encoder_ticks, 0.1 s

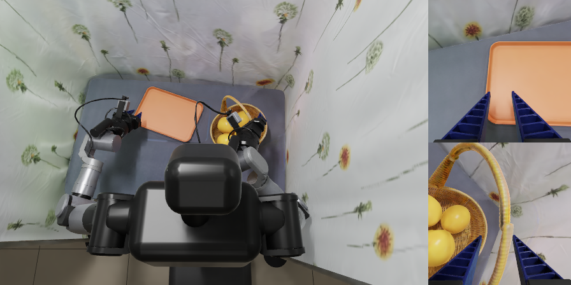R joints -13 -21 34 -139 29 97 -97, 404 -207 224, 81 -21 -54, 29 -66 70, 50. L joints -9 43 -8 -93 51 37 101, 488 309 82, 74 -25 -62, -31 -95 1, 35. Camera -37 -48 1289, 30 0 -95, 0 -100 0
1901,1808,2431,467,2377,3146,939,50,1950,2540,1961,987,2626,2466,3199,35

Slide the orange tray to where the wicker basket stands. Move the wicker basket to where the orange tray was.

1902,1813,2441,474,2404,3127,922,50,1932,2550,1952,1021,2647,2467,3218,34
